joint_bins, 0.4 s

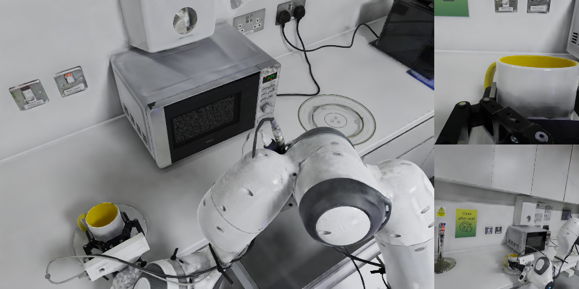R joints 27 34 31 -119 -129 100 -35, 550 465 69, 100 3 -5, 3 -100 1, 81. Camera -6 468 869, 58 -35 -73, -52 -86 0

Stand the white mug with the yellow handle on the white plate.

128 128 128 128 128 128 128 174
